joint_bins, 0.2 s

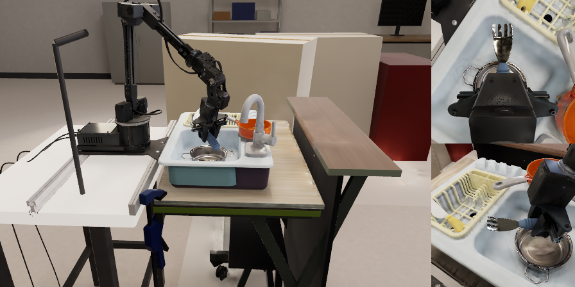R joints -26 4 32 12 69 -155, 219 -80 99, -16 26 -95, 84 54 1, 22. Camera 261 -900 421, -2 92 -39, 100 2 -1

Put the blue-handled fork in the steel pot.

128 133 126 128 125 127 0
